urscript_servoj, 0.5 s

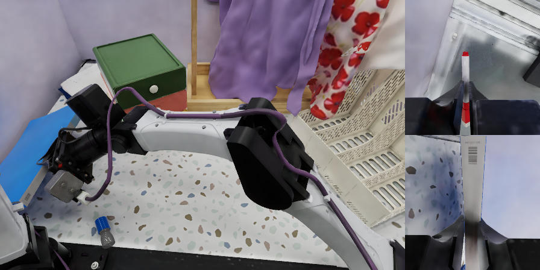R joints 68 146 123 -11 -45 -102, 157 360 129, -45 81 -38, 3 44 90, 18. L joints 126 78 60 -71 25 105, -103 519 130, 33 27 -91, 38 -91 -14, 8. Camera -111 8 568, 66 4 -75, 8 -100 2
servoj([1.1910, 2.5433, 2.1552, -0.1940, -0.7857, -1.7809]) # right
rq_move(203) # right
servoj([2.2010, 1.3653, 1.0511, -1.2327, 0.4420, 1.8296]) # left
rq_move(231) # left

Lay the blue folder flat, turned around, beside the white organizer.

servoj([1.1603, 2.2597, 2.0751, -0.0478, -0.6589, -1.8136]) # right
rq_move(255) # right
servoj([2.2033, 1.3543, 1.0505, -1.3019, 0.4456, 1.8487]) # left
rq_move(255) # left
